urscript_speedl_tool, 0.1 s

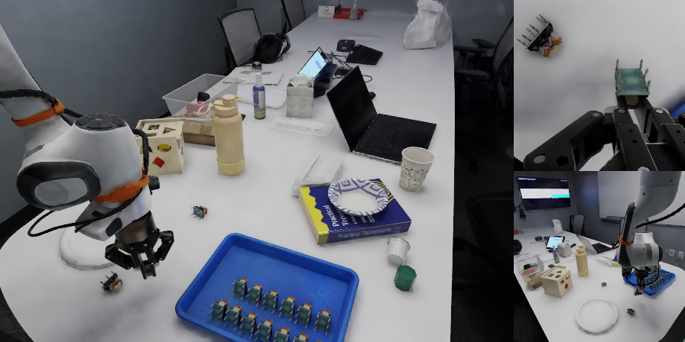R -246 565 471, 1 100 -1, 96 0 29, 15. Camera 641, -2 56 83, 100 4 0

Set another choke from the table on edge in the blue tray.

speedl(in_tool([-0.032, 0.044, -0.076, 0.01, 0.05, -1.33]), a=5)
rq_move(254)
